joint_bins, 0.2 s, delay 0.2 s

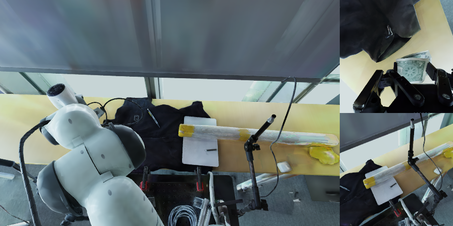R joints 35 49 6 -86 -8 136 -15, 537 462 136, 1 0 -100, -86 50 -1, 63. Camera 145 13 1029, 50 3 -87, 6 -100 0

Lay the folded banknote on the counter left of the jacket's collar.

131 144 128 144 127 128 129 134
